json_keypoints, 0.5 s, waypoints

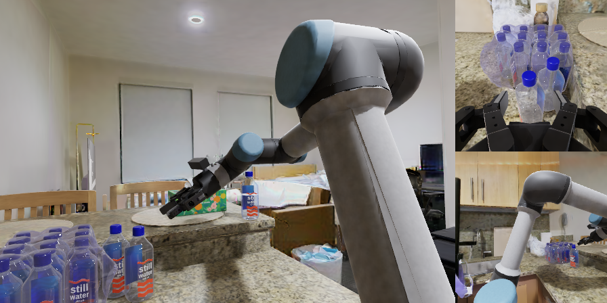R 665 32 210, 23 84 -50, 96 -27 -1, 59. Camera 35 426 357, 71 -70 2, -70 -71 -2
{"arm": {"points": [637.7, -68.0, 269.6, 627.2, 43.0, 210.2, 703.6, 21.5, 209.5]}}

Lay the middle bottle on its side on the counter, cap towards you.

{"arm": {"points": [642.8, -44.3, 260.2, 630.5, 66.6, 200.9, 707.1, 46.3, 199.9]}}
